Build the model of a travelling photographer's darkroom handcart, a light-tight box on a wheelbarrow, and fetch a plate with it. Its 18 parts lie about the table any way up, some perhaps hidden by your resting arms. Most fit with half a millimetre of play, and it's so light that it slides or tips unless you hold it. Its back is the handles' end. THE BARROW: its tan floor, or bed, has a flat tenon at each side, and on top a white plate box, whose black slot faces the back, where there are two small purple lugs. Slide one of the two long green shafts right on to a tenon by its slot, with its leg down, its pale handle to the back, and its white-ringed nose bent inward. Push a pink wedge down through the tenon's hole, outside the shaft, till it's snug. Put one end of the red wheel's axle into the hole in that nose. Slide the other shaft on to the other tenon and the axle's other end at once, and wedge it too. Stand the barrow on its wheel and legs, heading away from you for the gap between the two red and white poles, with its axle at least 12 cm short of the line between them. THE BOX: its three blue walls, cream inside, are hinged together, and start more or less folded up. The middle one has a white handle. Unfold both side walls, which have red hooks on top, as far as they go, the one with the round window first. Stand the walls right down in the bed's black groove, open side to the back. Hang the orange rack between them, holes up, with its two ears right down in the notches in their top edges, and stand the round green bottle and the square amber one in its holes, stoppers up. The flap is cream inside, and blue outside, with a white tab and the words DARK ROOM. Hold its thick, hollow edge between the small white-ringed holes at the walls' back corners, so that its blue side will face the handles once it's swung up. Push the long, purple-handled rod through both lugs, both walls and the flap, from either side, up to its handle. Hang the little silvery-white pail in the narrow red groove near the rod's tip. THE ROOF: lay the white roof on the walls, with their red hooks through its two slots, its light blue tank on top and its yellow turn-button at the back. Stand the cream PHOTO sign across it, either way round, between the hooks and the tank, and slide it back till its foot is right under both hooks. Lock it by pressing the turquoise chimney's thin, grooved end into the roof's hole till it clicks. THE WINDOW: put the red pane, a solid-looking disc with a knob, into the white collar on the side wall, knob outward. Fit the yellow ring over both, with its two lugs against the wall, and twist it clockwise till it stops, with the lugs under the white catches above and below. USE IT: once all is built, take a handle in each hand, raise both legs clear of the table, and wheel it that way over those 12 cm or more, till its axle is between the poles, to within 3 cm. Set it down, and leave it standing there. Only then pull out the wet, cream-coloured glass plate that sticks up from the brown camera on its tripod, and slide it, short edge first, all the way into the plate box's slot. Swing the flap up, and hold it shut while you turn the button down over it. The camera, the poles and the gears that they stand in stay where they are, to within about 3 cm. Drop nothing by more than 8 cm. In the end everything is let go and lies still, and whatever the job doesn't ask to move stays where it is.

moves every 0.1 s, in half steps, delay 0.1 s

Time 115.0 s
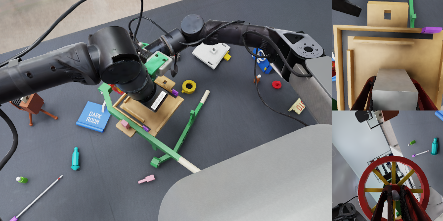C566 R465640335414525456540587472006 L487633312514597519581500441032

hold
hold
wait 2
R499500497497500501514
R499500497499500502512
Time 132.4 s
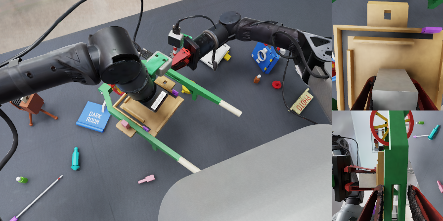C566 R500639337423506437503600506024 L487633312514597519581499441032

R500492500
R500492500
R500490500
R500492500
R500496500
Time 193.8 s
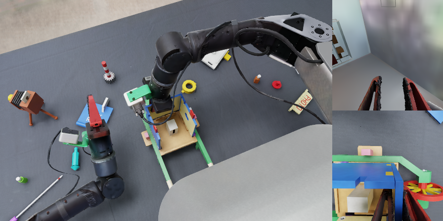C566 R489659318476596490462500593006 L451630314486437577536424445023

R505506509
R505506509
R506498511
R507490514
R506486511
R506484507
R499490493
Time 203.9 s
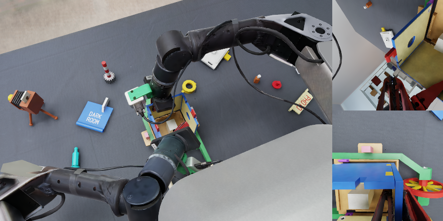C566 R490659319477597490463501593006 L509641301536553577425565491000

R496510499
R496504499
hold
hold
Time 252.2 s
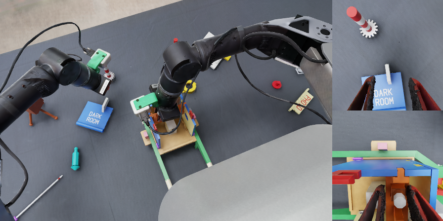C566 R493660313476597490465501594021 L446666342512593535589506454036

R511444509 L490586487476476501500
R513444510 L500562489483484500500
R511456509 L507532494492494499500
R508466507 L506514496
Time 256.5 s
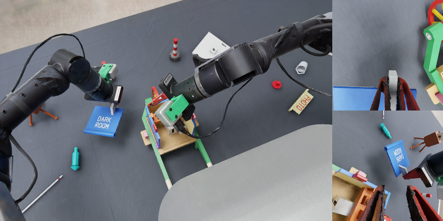C566 R490636307424564491442438553021 L459668326524597509596478482008

R496480488522464548500 L549386431486488477493
R497486492516474535500 L549392438487490480493
R500494496508484523500 L545398443489490480493
R499496502504494512500 L534422458493492486493
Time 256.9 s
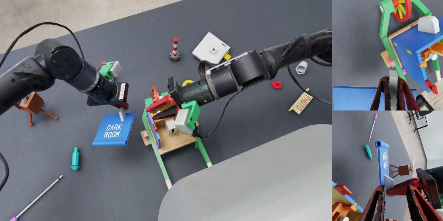C566 R489631303412542478453416528021 L471648313539592500592461494008

R500504506 L521444470496496490493
R499502504 L509470484
L500486494
L498492499
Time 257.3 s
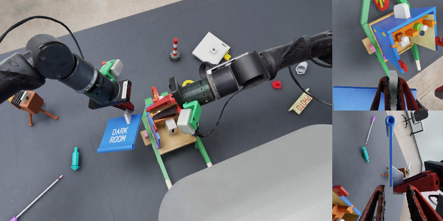C566 R489631303411539477455415527021 L475639308545589499589454497008

L499494497
L499494497
L498494499
L498494499
hold
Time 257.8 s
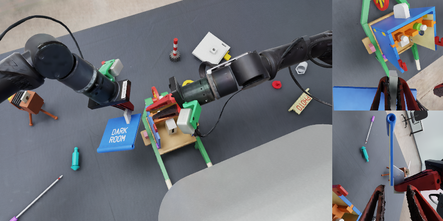C566 R489631303411539477456414527021 L475639308546589499589454497008

hold
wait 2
R487510499501500498500
R474518496503500497500
R461522489
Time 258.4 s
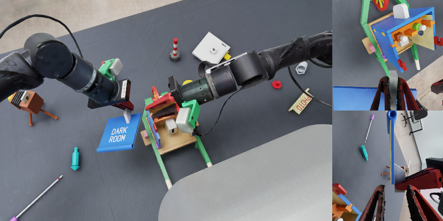C566 R488632304411539478456414527021 L475638308546589499589454497008

R457522483503500499500
R463520485
R467516485
R478512491
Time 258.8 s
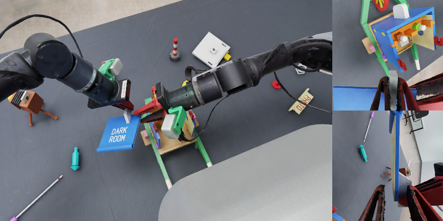C566 R481635302411540479456414526021 L475638308546589499589454497008

R486508492
R493504497
R496502499
R499500497501500498479
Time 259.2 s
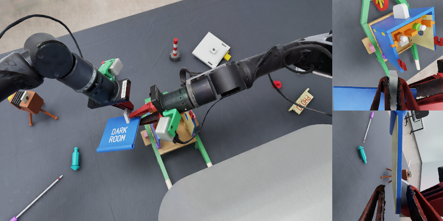C566 R478636301411539479456414526021 L475638308546589499589454497008

R499500497501500498479
R499500497501498498491
hold
hold
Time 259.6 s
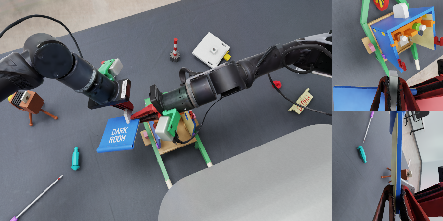C566 R478636302411540479456414526005 L475638308546589499589454498008

hold
hold
hold
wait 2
L500500500500500500514
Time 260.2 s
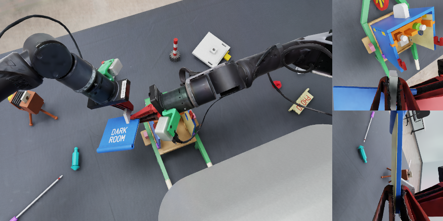C566 R478636302411540479455414525005 L475638308546589499589454498008

L502500501500500500514
L500500500500500500511
R500494500
R500494500
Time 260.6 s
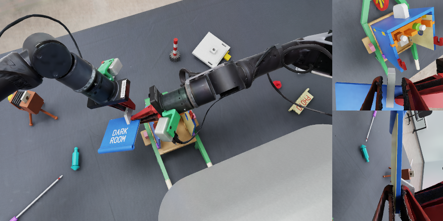C566 R478637301412542479454415525005 L475638308546589499589454498020

hold
hold
L489482500
L478464500
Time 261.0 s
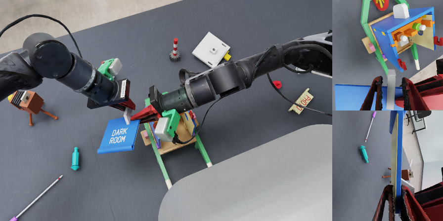C566 R478637301411541479454415526005 L475638308546589499589454498020

L462454502501502498500
L449454503502502494500
L425496498508508480505
L406536492513514467505
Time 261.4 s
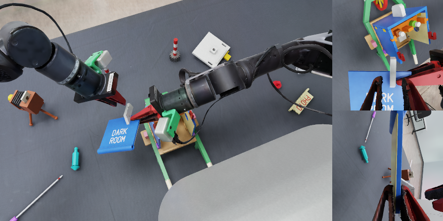C566 R478637301411541479454415526005 L470631308548588498588452495020

R509488473493498506496 L386574478518512462507
R518476445487494510496 L384590466519512463505
R520448450499488513496 L388592453524508467506
R516426472512488513496 L392592446528506468500
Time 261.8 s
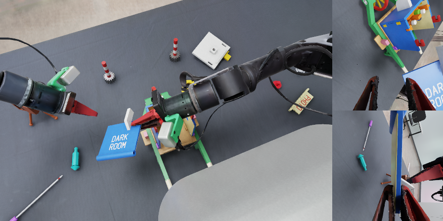C566 R480634295410536474457414529005 L449641304569572503569435468029

R508412512519494518496 L397590435530504473506
R502410538518500520496 L400590432531500478505
R501436546517504516496 L404586422533498481506
R502456538517504511496 L406586417534494486500
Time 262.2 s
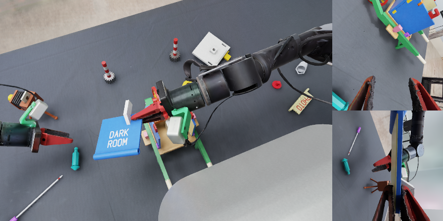C566 R481618295408528473467408519005 L431657293582556514553435445037

R501480524509504506496 L407582411533490492505
R501490513 L408578407531488497500
R501498507 L408574402531486504500
R502498505 L408570402529484508500
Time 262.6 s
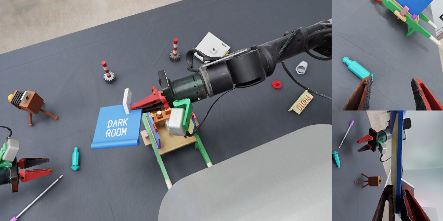C566 R481615299406526476470406514005 L414672277583546531552451430042

R502498505 L406564397525482512500
R500498504 L406558395523482518500
L407550394521482522500
L407546389518482525500
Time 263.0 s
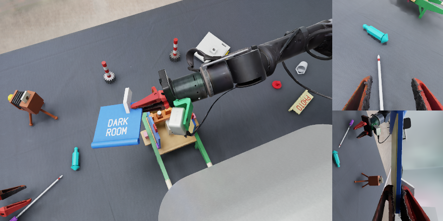C566 R481614299406526476471406514005 L398682261577544547561471427042

L412540393513484527500
L418534398510486528500
L439522421507490520500
L456516439503492514500
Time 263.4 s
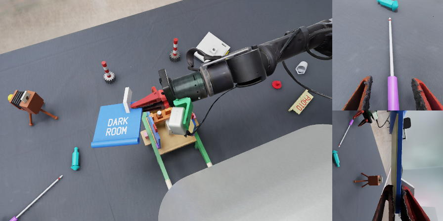C566 R481614299406526476471405514005 L379690241561551561572496431042

L480506470501496507500
L496504488
hold
hold
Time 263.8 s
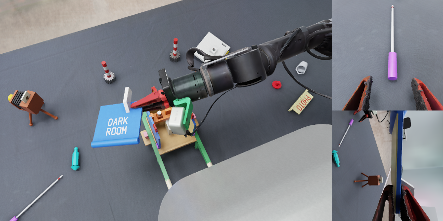C566 R481614299406526476471405514005 L375691235557553563574500433042

L514512512
L528524526
L534528533499502497491
L535528531499502497491
L527522524501502498492
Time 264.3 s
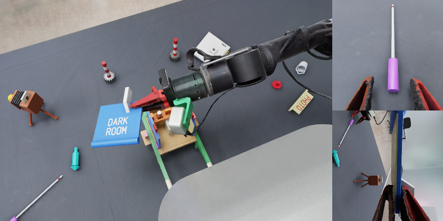C566 R481614299406526476471405514005 L379694240557553563574501433037

L520514515
L509508506
L504504501
L503504499499500502469
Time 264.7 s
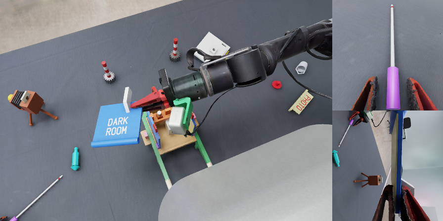C566 R481614299406526476471405514005 L382696242558553563574500432031

L503504499499500502469
L501502498498500499483
L499502497498498499488
L500500500500500500488
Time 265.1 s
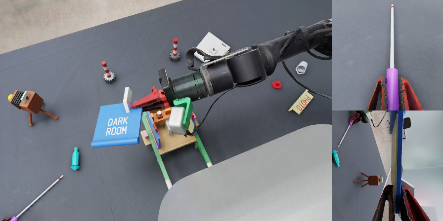C566 R481614299406526476471405514005 L383697243558553563574500432012

L501500498500500500488
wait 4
R501508492483502493496 L499480497
R503516486466504488496 L499458497
R507520477455504484496 L516446509501506503490
R509524473447504481496 L533444524503510503490
R512526470445506480496 L571454548504516500490
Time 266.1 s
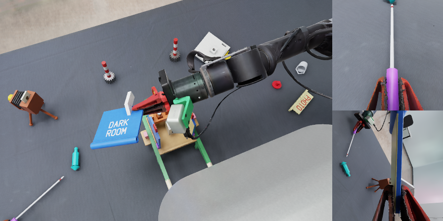C566 R482616297408528473464415537005 L386691242559554561572498431012

R514528471445506480496 L595468564504522500490
R516530470447506481496 L613474573505526498490
R518528471445508480496 L613474578505526498490
R522530468445506482496 L615474579505526498490
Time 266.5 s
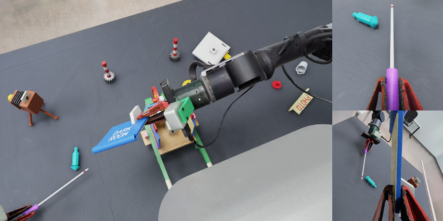C566 R484621294410530469457437565005 L401687251566553553564498423012

R524532467447506483496 L617474579508526497490
R528536468445508480496 L618476578508526497490
R529534466445508480496 L618478578505528498490
R530534469445508480496 L611478573505526498490
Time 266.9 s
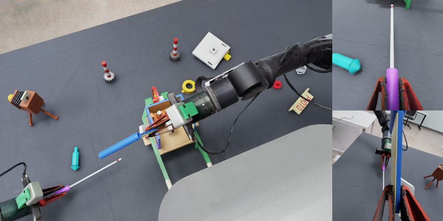C566 R489628288412529462456478587005 L426684266576551541549498413012

R532536468445510482496 L603478570505522498490
R534536470445512482496 L571484548505514498490
R534538469447510481496 L546488531504508500490
R534536470447510481496 L518492514
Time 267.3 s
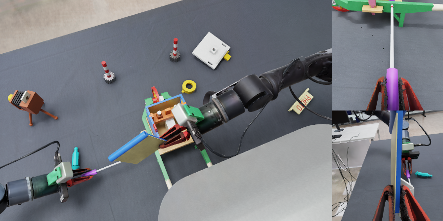C566 R494634284413526459461514591005 L442682276581549532538498408012

R534536470445512482496 L505492509
R535536473445514482496 L501494507
R536536474447514483496 L500494506
R535536477447516483496 L500494506
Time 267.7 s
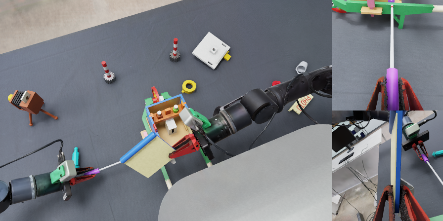C566 R500641279412523458474552582005 L444682277581550532537498407012

R534538479447518483496 L500494504
R536538480448518485496 L500496504
R535538482450518486496
R534542490448520485496
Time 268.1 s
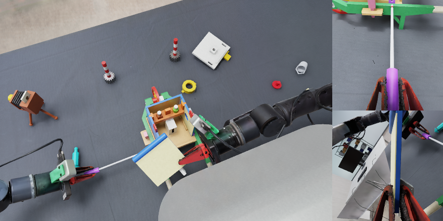C566 R508649276409518462493584555005 L444681277581550532537499407012

R535542495448522485496
R535546499448524485496
R534546501450526486496
R534548507448526490496
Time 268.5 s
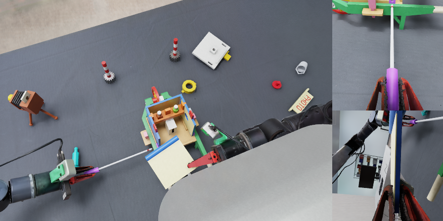C566 R514656275406514470507598521005 L444681277581550532537499407012

R532548511448528490496
R531546515451524493496
R528544516453522498496
R518532514474514500496
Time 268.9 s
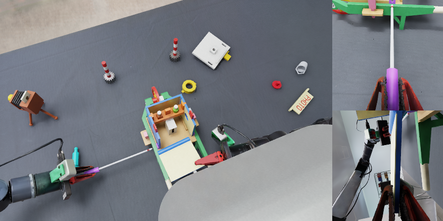C566 R520665279402510483513597481005 L444681277581550532537499407012

R509522510485508500496
R502508505493504501496
hold
R500498496
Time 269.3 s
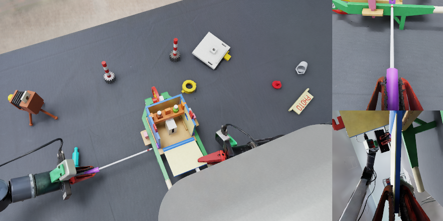C566 R522669281401509487513595471005 L444681277581550532537499407012

R499498497
R499498497
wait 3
R499502504
R496504509501498503496
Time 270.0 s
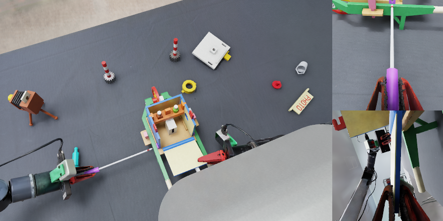C566 R522669281401509487512595471005 L444681277581550532537499407012

R496506509
R495504507
R497500503
R497498501
